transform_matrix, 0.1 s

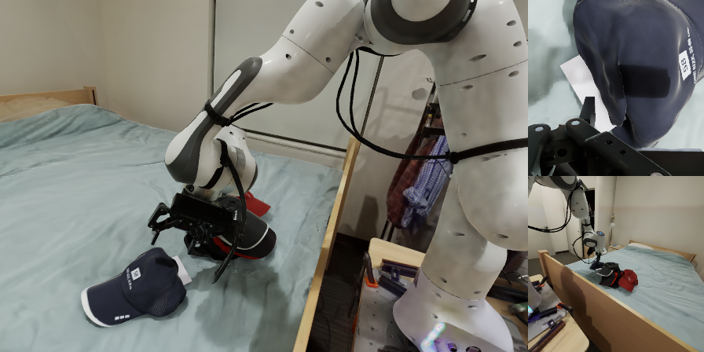R 602 125 105, 28 32 -90, 71 56 43, 88. Camera 199 529 570, 35 -84 -41, -90 -42 9
matrix: -0.646 0.709 0.283 0.602 0.760 0.562 0.325 0.125 0.071 0.425 -0.902 0.105; gripper: 0.088

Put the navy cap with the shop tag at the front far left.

matrix: -0.654 0.708 0.266 0.617 0.752 0.572 0.327 0.132 0.079 0.414 -0.907 0.069
